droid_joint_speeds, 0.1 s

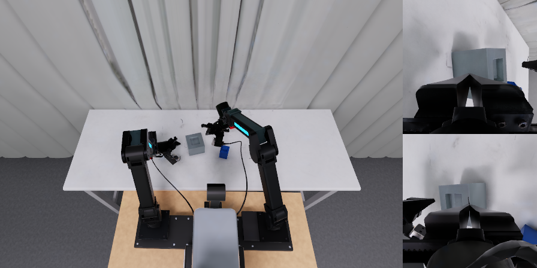R joints 23 134 102 -38 -28 -159, 449 29 122, 9 56 -83, 15 -83 -54, 0. L joints 9 120 47 18 48 154, 406 184 78, 49 -68 -55, 8 -59 80, 0. Camera -185 43 1132, 53 1 -85, 2 -100 0

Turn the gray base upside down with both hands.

[0.00, -0.01, 0.00, 0.00, 0.00, 0.00, 1.00, 0.01, -0.01, 0.00, 0.02, -0.01, 0.00, 1.00]
